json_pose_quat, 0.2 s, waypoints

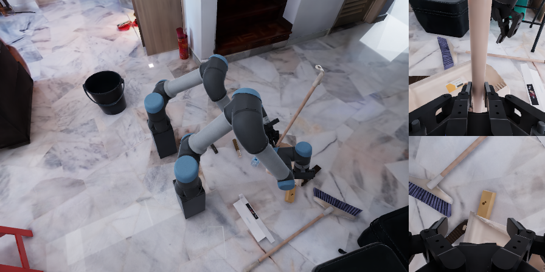R 601 -480 290, 18 -19 -96, -81 53 -25, 85. L 598 -242 320, 10 -83 -55, -99 -16 5, 17. Camera -139 -738 1451, 26 54 -80, 90 -44 0
{"right": {"position": [0.601, -0.480, 0.290], "rotation": [0.032, -0.466, 0.875, -0.128], "gripper": 0.085}, "left": {"position": [0.598, -0.242, 0.320], "rotation": [0.324, 0.678, -0.562, 0.345], "gripper": 0.017}}

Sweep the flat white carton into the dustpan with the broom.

{"right": {"position": [0.614, -0.570, 0.215], "rotation": [0.148, -0.305, 0.937, -0.078]}, "left": {"rotation": [0.324, 0.678, -0.562, 0.346], "gripper": 0.000}}
